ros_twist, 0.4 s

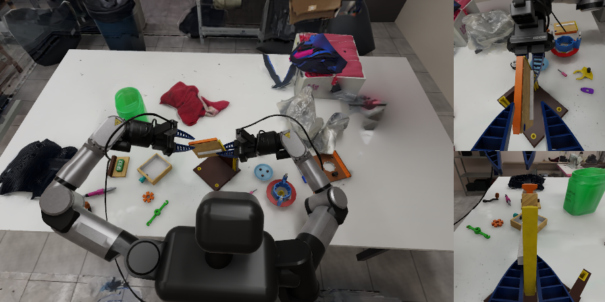R 440 27 181, -2 95 -30, 100 3 2, 12. L 415 132 269, 18 -85 -50, -98 -12 -14, 33. Camera -130 -32 1051, 55 3 -83, 5 -100 0

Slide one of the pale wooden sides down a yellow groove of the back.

right_twist: {linear: {x: -0.001, y: -0.005, z: -0.003}, angular: {x: 0.00, y: -0.09, z: 0.06}}
right_gripper: {position: 0.000}
left_twist: {linear: {x: 0.007, y: -0.016, z: -0.003}, angular: {x: -0.07, y: 0.05, z: -0.04}}
left_gripper: {position: 0.034}
